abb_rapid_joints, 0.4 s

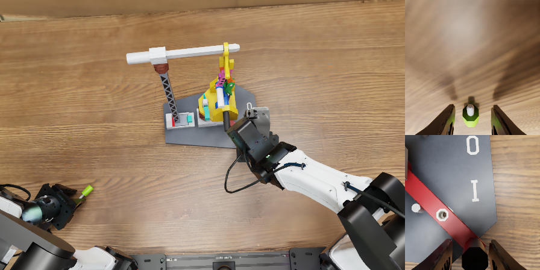R joints 37 94 44 -15 20 34, 313 -85 38, 54 -1 -84, -1 -100 1, 32. L joints 58 93 40 -44 28 -77, 179 384 21, 35 -33 -88, 70 71 1, 31. Camera 34 27 900, 33 2 -94, -4 -100 -4
T_ROB_R: MoveAbsJ [37.4,94.0,43.9,-15.1,20.1,34.3], vmax, fine, tool0;
T_ROB_R: g_MoveTo 31.7;
T_ROB_L: MoveAbsJ [58.5,93.1,40.4,-43.9,27.6,-76.9], vmax, fine, tool0;
T_ROB_L: g_MoveTo 31.5;

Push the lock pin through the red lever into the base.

T_ROB_R: g_MoveTo 32.1;
T_ROB_L: MoveAbsJ [57.9,94.2,39.5,-43.0,28.9,-78.0], vmax, fine, tool0;
T_ROB_L: g_MoveTo 31.8;
